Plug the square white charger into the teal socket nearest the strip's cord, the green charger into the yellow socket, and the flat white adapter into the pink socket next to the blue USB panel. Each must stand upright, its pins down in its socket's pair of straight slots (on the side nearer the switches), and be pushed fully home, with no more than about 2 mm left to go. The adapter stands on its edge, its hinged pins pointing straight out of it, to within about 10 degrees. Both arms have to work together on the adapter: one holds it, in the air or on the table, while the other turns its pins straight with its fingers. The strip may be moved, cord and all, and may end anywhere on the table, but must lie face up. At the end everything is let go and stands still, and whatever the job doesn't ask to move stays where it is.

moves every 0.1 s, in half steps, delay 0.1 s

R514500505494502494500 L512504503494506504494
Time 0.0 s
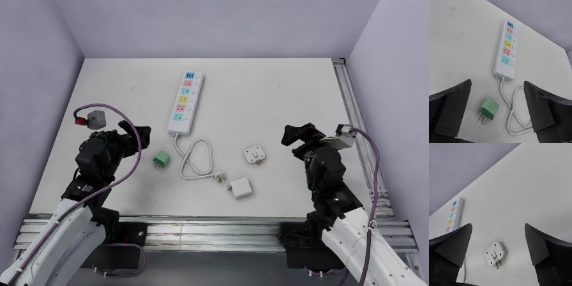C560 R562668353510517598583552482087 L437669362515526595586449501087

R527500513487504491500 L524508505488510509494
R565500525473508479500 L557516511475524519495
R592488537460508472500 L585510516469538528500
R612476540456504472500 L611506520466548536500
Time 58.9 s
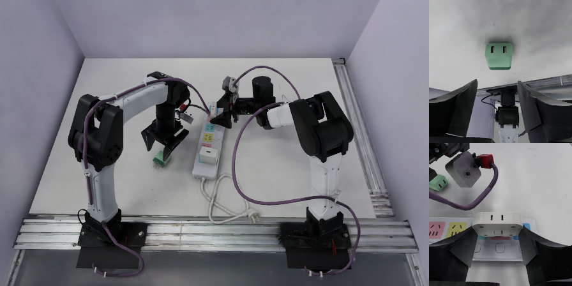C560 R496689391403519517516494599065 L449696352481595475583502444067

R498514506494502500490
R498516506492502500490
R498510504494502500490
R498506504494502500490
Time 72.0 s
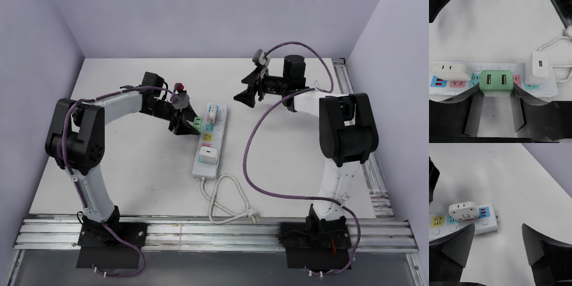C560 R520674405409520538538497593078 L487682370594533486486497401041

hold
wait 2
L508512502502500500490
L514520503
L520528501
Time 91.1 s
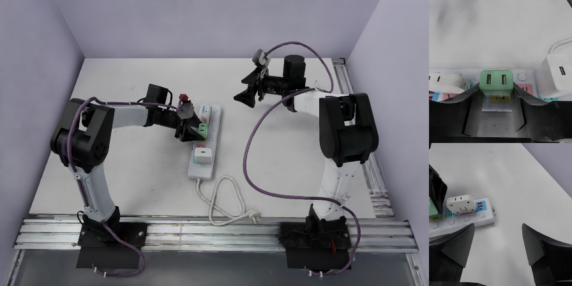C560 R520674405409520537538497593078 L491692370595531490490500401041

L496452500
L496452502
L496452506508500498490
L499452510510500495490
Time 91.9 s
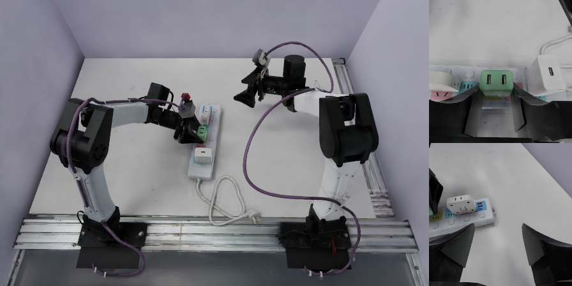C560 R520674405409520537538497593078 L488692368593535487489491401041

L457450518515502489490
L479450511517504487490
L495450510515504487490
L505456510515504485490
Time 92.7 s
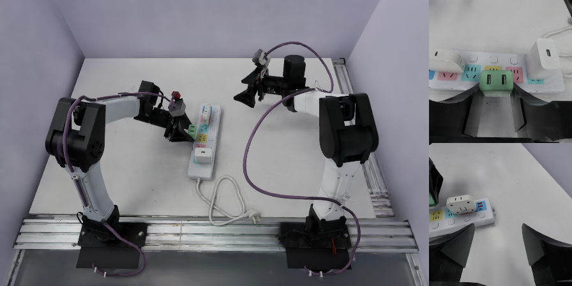C560 R520674405409520537538497593078 L482691369592537488490492401041

L521468511513502485490
L519468513513500487490
L517472511513500489490
L519476511513500489490
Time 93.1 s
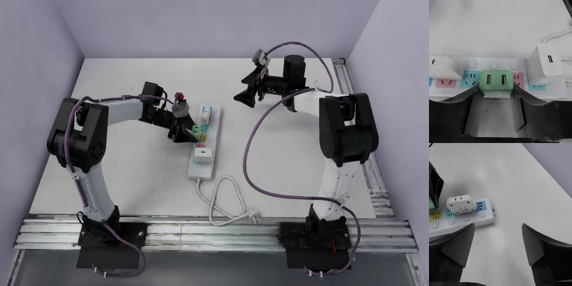C560 R520674405409520537538497593078 L486692368593535488490493401041

L520478509513500489490
L515478509512500491490
L509478510512500493490
L505478510512500493490
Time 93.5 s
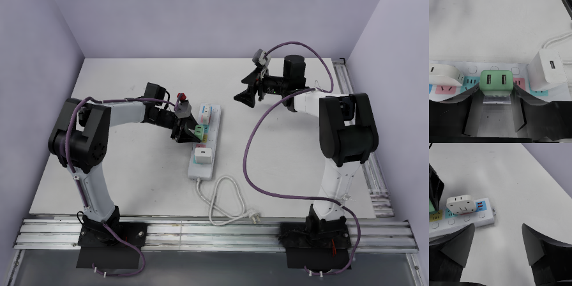C560 R520674405409520537538497593078 L488692368593534488489494401041

L503478510510500493490
L503478510512500493490
L501478510512500493490
L501478510510500493490
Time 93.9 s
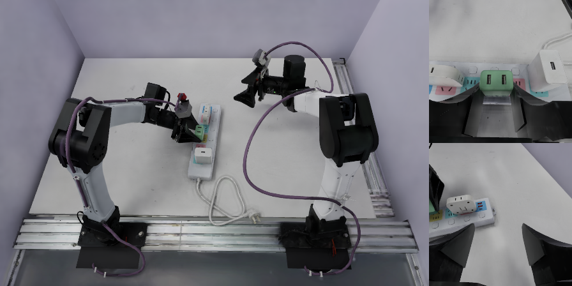C560 R520674405409520537538497593078 L488692369594533488490495401041

L500478508510500495490
L500480506508500496490
L500482506506500496490
L500488504
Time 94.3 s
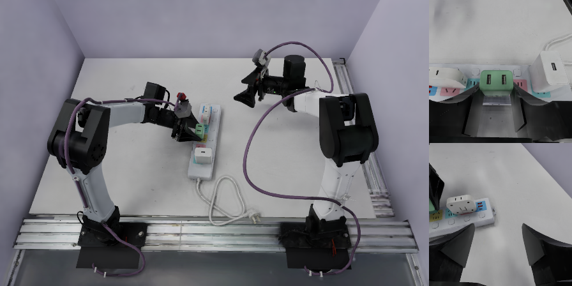C560 R520674405409520537538497593078 L488690369594533490489499401041

L498496502
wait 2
L506502498
L512504495
L518508495
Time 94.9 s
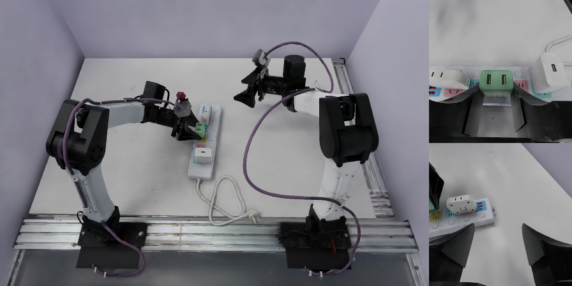C560 R520674405409520537538497593078 L489689370594532490490499401041

L520510495498502498490
L520508495
L516512495
L510520495
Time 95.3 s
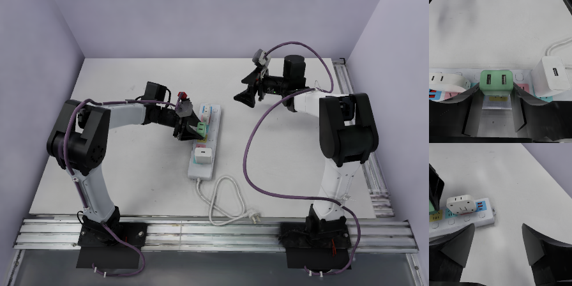C560 R520674405409520537538497593078 L490689370594531490490500401041

L508524494
L506528494
L506530494
L506530494494502502490
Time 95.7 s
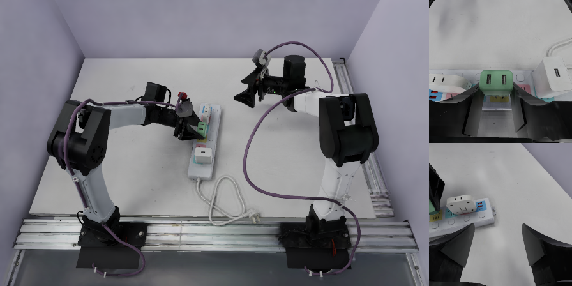C560 R520674405409520537538497593078 L490689370595531491490501400041

L506530492494502502490
L506532492492502502490
L505532490492502502490
L506530492492502502490
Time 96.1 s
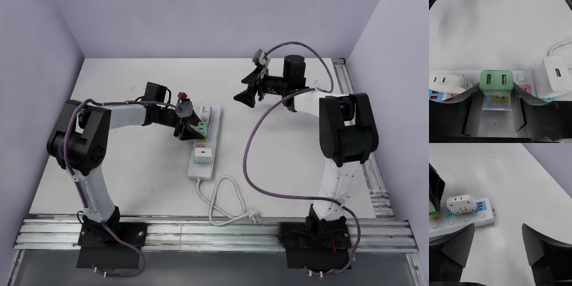C560 R520674405409520537538497593078 L490689370595531491490502401041

L505530490492502502490
L506526492494502502490
L504516494
L502510496
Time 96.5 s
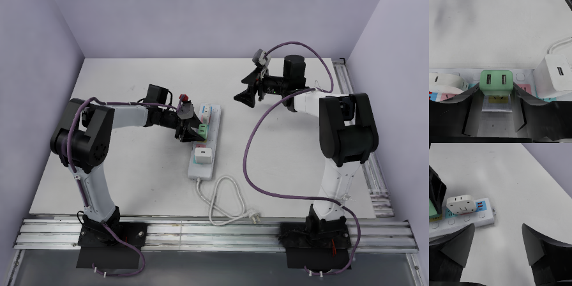C560 R520674405409520537538497593078 L491692370595530490489500401041

L500508496
L498508496
L498508498
L498508498
L498508498
L498508498
L498508498
L498508498
L498508498
L498490498
L498470498
L498460498
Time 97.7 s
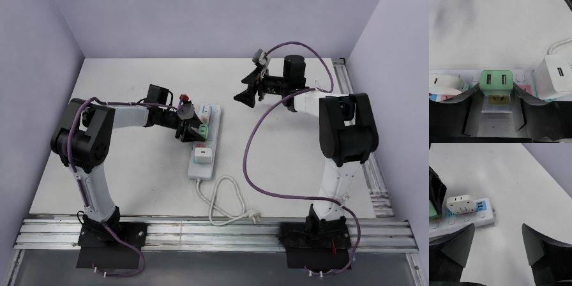C560 R520674405409520537538497593078 L491692370595530489489500401041

L498448500
L500444506
L503438510508500496490
L505438512512500493490
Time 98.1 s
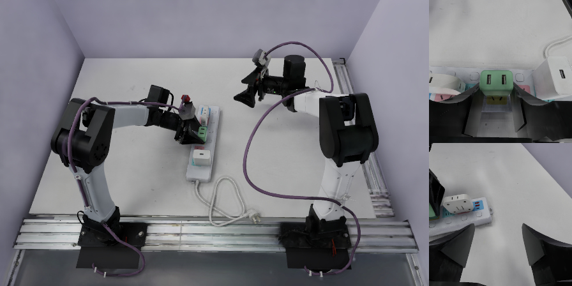C560 R520674405409520537538497593078 L490693368593534488490493401041

L505438514512502491490
L485436517514502491490
L463436520514502491490
L447438521514502491490
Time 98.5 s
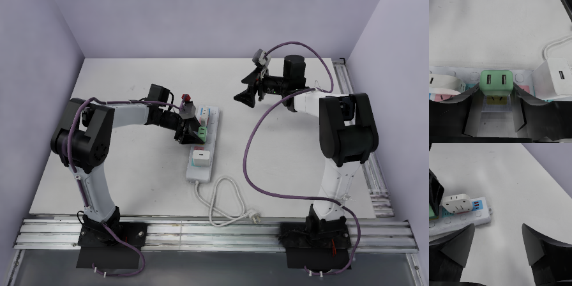C560 R520674405409520537538497593078 L490692367593535487489492401041

L441446519513500489490
L455450516513502487490
L480452507513504485490
L496452508513504485490
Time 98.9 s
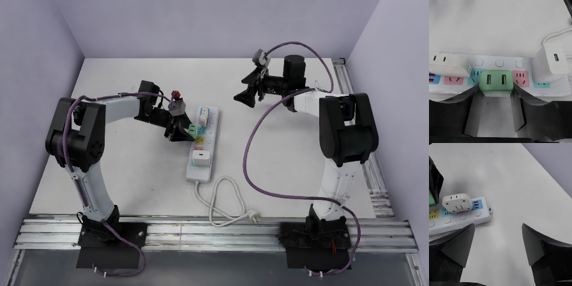C560 R520674405409520537538497593078 L482691369592537489491492401041

L509456510513504485490
L515458511513504485490
L523464511513504485490
L529466511513502485490
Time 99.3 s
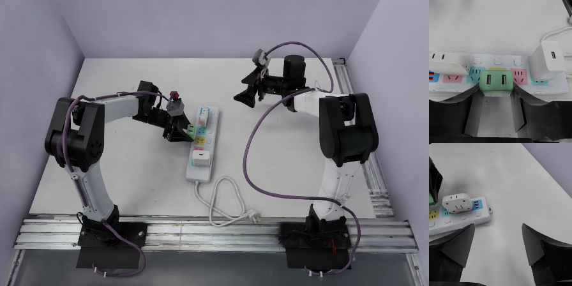C560 R520674405409520537538497593078 L481691369592537488490492401041

L531470510513502485490
L522472509511502485490
L521470513513500487490
L521470515513500487490
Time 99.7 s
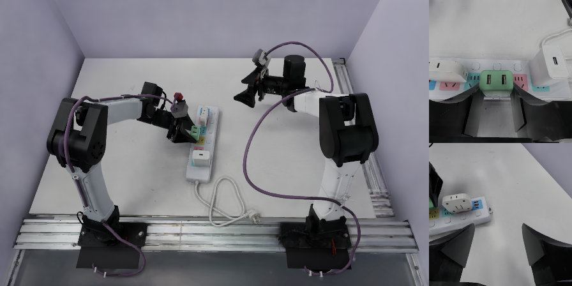C560 R520674405409520537538497593078 L485691368593536488490493401041

L523474511511500487490
L522476509511502489490
L517476509511502489490
L511476509512500491490
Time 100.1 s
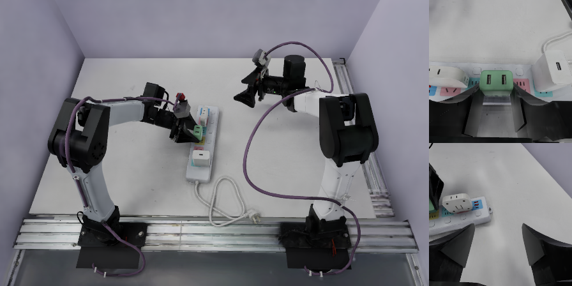C560 R520674405409520537538497593078 L487692368593534488489493401041

L507476512512500491490
L505476512510500491490
L505476512512500493490
L505476512512500493490
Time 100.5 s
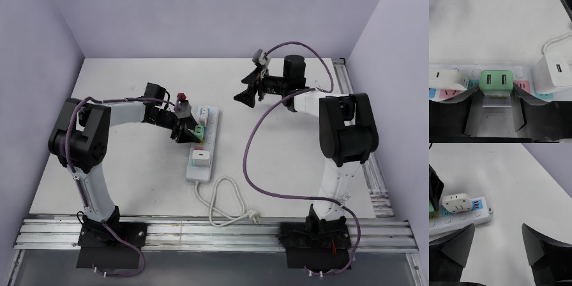C560 R520674405409520537538497593078 L488692368593534488489494401041

L503476510510500493490
L502478508508500494490
L502480504506500494490
L500484502
